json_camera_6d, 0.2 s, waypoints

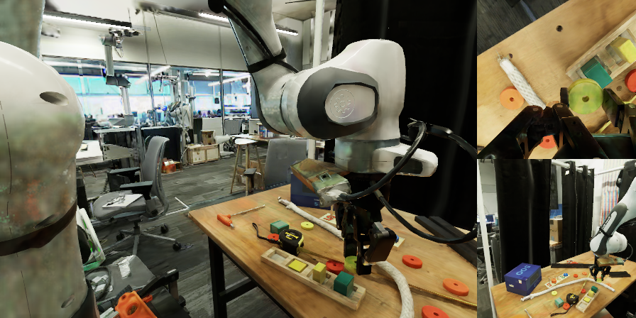R 204 176 408, 3 97 23, -6 -23 97, 36. Camera 355, -3 -98 -21
{"arm": {"position": [0.204, 0.176, 0.408], "rotation": [-0.997, 0.049, -0.054, -0.064, -0.226, 0.972], "gripper": 0.036}}

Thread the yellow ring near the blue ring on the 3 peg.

{"arm": {"position": [0.226, 0.172, 0.441], "rotation": [-0.999, 0.022, 0.028, 0.023, -0.209, 0.978], "gripper": 0.000}}
